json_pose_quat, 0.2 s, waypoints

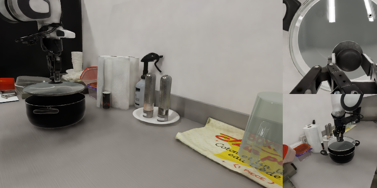R 530 161 184, 1 0 -100, 10 100 0, 45. Camera 264 -620 329, 68 68 -25, 72 -70 5
{"arm": {"position": [0.530, 0.161, 0.184], "rotation": [0.006, 0.049, 0.999, -0.001], "gripper": 0.045}}

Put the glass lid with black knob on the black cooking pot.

{"arm": {"position": [0.532, 0.162, 0.166], "rotation": [0.019, 0.049, 0.999, 0.007], "gripper": 0.005}}
